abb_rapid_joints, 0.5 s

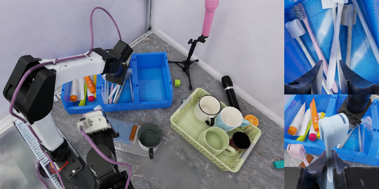R joints 74 112 74 34 13 -4, 200 246 208, 48 87 -8, 87 -48 6, 7. L joints 9 104 70 -35 -14 -14, 367 396 54, 31 30 -90, 45 -88 -13, 22. Camera 145 -3 767, 32 33 -89, 73 -69 0
T_ROB_R: MoveAbsJ [73.6,112.0,74.1,33.6,13.4,-3.8], vmax, fine, tool0;
T_ROB_R: g_MoveTo 6.6;
T_ROB_L: MoveAbsJ [8.8,103.8,69.7,-34.6,-14.4,-13.8], vmax, fine, tool0;
T_ROB_L: g_MoveTo 22.0;

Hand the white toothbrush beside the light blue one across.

T_ROB_R: g_MoveTo 0.0;
T_ROB_L: MoveAbsJ [9.2,105.0,70.2,-34.9,-14.4,-15.0], vmax, fine, tool0;
T_ROB_L: g_MoveTo 22.7;
